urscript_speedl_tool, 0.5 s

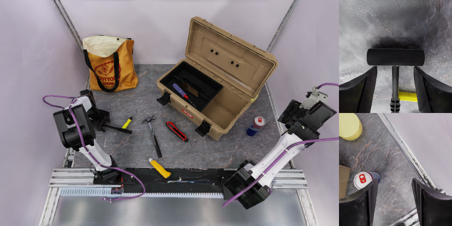R 490 705 358, 43 59 69, 85 1 -53, 56. L -389 936 447, -12 99 3, 30 1 95, 56. Camera 954, -2 87 49, 100 3 0

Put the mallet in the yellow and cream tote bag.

speedl(in_tool([0.000, 0.000, 0.000, 0.00, 0.00, 0.00]), a=5) # right
rq_move(79) # right
speedl(in_tool([-0.001, -0.001, 0.001, 0.00, 0.00, 0.00]), a=5) # left
rq_move(93) # left
